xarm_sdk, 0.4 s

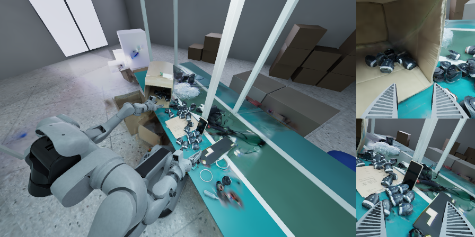R 356 -255 186, 92 1 -40, 14 -94 31, 119. L 698 252 114, 86 9 -50, 2 -99 -14, 72. Camera -2 -358 871, 59 33 -73, 50 -87 1
right.set_servo_cartesian([355.9, -255.3, 185.5, 142.3, -60.0, 42.1])
right.set_gripper_position(841)
left.set_servo_cartesian([697.5, 252.5, 114.0, -164.1, -58.6, -12.5])
left.set_gripper_position(510)

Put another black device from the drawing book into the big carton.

left.set_servo_cartesian([681.4, 231.2, 112.3, -165.3, -58.5, -13.0])
left.set_gripper_position(522)
